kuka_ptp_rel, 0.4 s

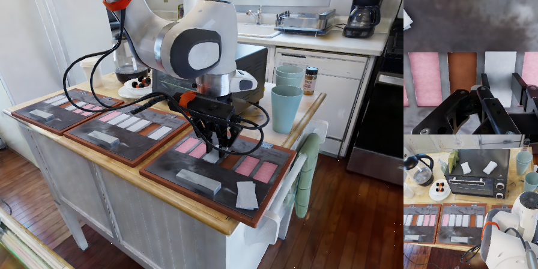R joints -61 29 27 -125 -23 149 -16, 467 -298 29, 0 1 -100, 1 100 1, 34. Camera 1 -567 410, 71 47 -52, 54 -84 -3

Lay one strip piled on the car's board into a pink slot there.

PTP_REL {A1 1.42, A2 -0.27, A3 -0.98, A4 -0.06, A5 -0.43, A6 0.09, A7 0.95}
GRIP(0.0)
